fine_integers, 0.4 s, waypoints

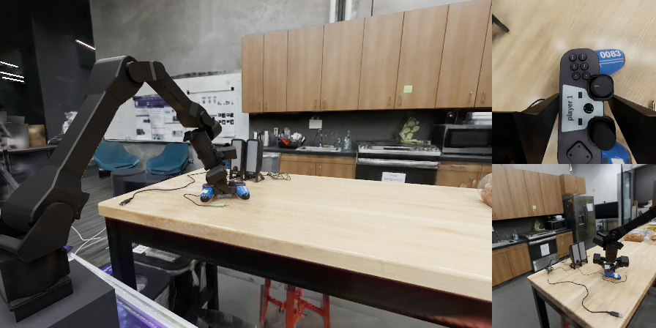R 493 53 35, 38 -27 -89, -73 -67 -11, 57. Camera -75 -408 242, 82 55 -18, 56 -83 -1
49310,5325,3452,27015,-12274,7123,5683

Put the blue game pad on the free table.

49233,5333,6794,27006,-12264,7097,4478
